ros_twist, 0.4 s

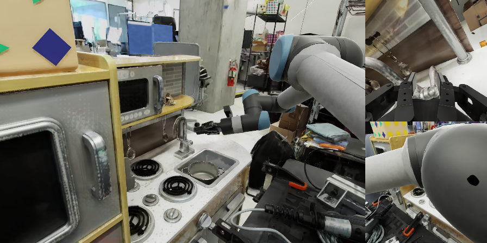R 741 -313 167, 85 43 -31, 17 -78 -60, 34. Camera 229 398 548, 61 -71 -36, -75 -66 4

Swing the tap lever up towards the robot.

twist: {linear: {x: 0.096, y: 0.046, z: -0.065}, angular: {x: 0.00, y: 0.00, z: 0.00}}
gripper: {position: 0.034}
